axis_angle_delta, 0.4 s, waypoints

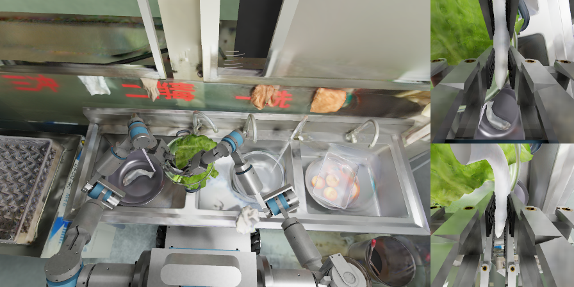R 428 127 161, 2 50 -86, -98 18 8, 13. L 436 164 156, -15 -28 -95, -96 25 8, 14. Camera 70 -18 1277, 42 0 -91, 3 -100 2

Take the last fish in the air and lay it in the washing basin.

right position: 0.0 0.0 0.0; rotation: -0.38 0.63 -0.68 0.4; gripper: 3.6
left position: 0.1 0.0 0.0; rotation: -0.95 0.25 0.19 0.6; gripper: 0.7
